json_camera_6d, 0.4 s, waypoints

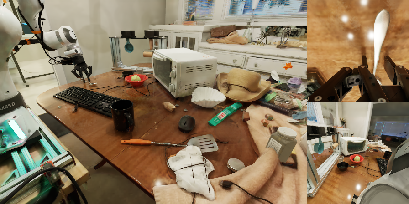R -458 -148 1030, 29 93 22, 65 -36 67, 29. Camera 366, -2 -88 -47
{"arm": {"position": [-0.458, -0.148, 1.030], "rotation": [-0.699, 0.054, 0.713, 0.652, -0.361, 0.667], "gripper": 0.029}}

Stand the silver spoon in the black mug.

{"arm": {"position": [-0.458, -0.146, 1.033], "rotation": [-0.711, 0.027, 0.703, 0.645, -0.371, 0.667], "gripper": 0.030}}
